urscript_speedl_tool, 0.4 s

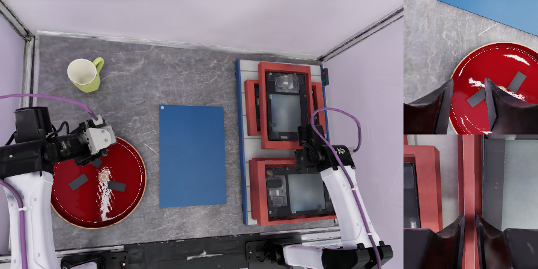R 543 775 21, 61 79 -2, 3 -4 -100, 13. L -105 724 68, 71 65 27, 36 -1 -93, 40. Camera 900, 23 96 13, 97 -23 0

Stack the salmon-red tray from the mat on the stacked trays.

speedl(in_tool([-0.002, 0.000, 0.000, -0.01, -0.01, 0.00]), a=5) # right
rq_move(255) # right
speedl(in_tool([0.000, 0.000, 0.000, 0.00, 0.00, 0.00]), a=5) # left
rq_move(132) # left
